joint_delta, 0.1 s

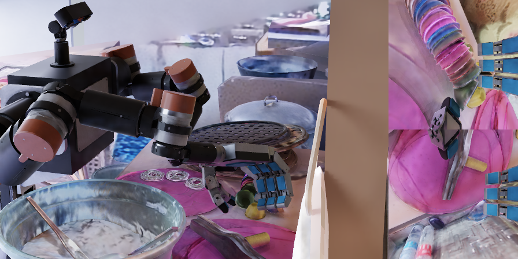R joints -138 -70 -71 56 -132 -53 67, 613 -320 174, 18 -32 -93, -88 -47 -1, 74, tips -100 -54 143, -123 -146 145, -94 -160 142, -66 -176 139. L joints -14 111 -158 82 3 -79 76, 552 28 37, 40 6 -91, 91 9 41, 54, tips -101 59 139, -106 126 140, -81 145 139, -50 154 133. Camera 894 -1679 825, -27 91 -32, 96 28 0

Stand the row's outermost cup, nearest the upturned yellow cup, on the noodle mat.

R500500500500500500500504t500500500i501501500m501501500r500501500 L479501503507472521531501t500499500i500500500m500500500r500500500
